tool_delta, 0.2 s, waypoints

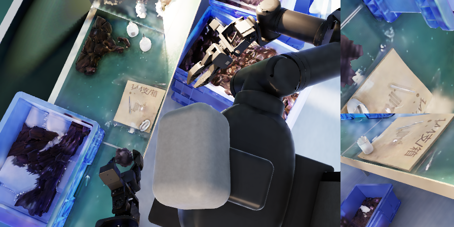R 83 980 335, -63 57 -53, 70 71 -7, 36. L -163 996 77, -17 68 71, 93 -14 35, 69. Camera 1084, 0 98 22, 100 0 0

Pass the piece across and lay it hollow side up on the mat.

R517526486494507502489 L492490511511491502494
